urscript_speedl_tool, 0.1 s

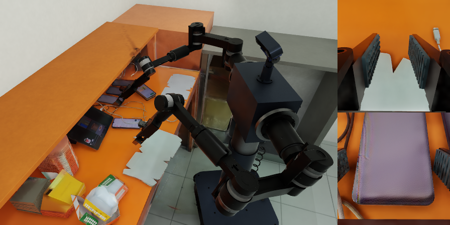R -335 936 1186, -68 71 18, 25 0 97, 84. L -151 844 771, -54 82 19, 33 0 94, 32. Base. Camera 945, 0 66 75, 100 0 0

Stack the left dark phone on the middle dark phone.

speedl(in_tool([0.013, 0.000, 0.001, 0.02, 0.03, -0.02]), a=5) # right
rq_move(0) # right
speedl(in_tool([0.000, 0.000, 0.000, 0.00, 0.00, 0.00]), a=5) # left
rq_move(153) # left
set_base([0.000, 0.000, 0.00])
